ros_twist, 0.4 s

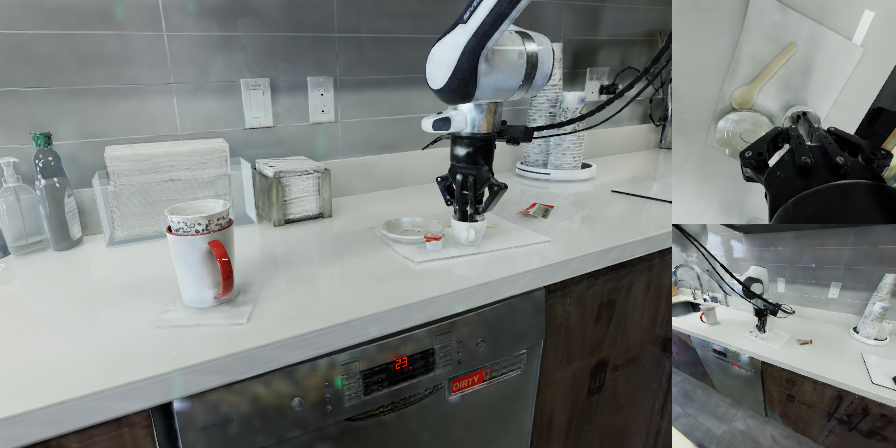R 630 -102 37, 0 0 -100, -96 -28 0, 17. Camera 33 399 286, 88 -36 -30, -39 -92 -4

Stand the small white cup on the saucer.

twist: {linear: {x: 0.001, y: 0.002, z: 0.072}, angular: {x: 0.00, y: 0.00, z: 0.00}}
gripper: {position: 0.018}
